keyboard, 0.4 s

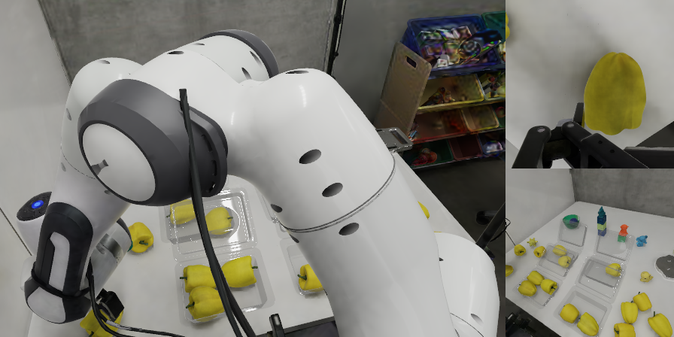R -340 774 404, 2 100 0, 89 -2 -45, 87. Camera 860, 0 66 75, 100 0 0

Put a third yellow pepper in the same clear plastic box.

> f31
